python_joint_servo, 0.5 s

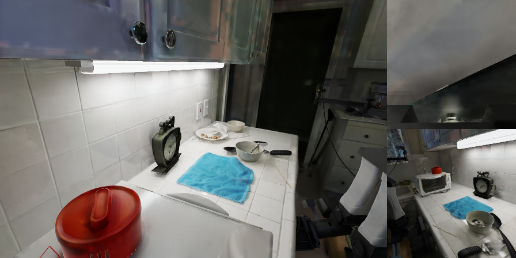R joints -61 90 7 11 -66 -26, 187 -32 68, 86 34 -38, 1 -76 -65, 30. Camera 275 560 679, 44 -83 -34, -88 -48 3
arm.servo_j([-1.066, 1.574, 0.114, 0.194, -1.160, -0.453])
arm.gripper.move(0.030)

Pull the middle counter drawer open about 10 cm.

arm.servo_j([-1.117, 1.563, 0.148, -0.125, -1.140, -0.680])
arm.gripper.move(0.000)
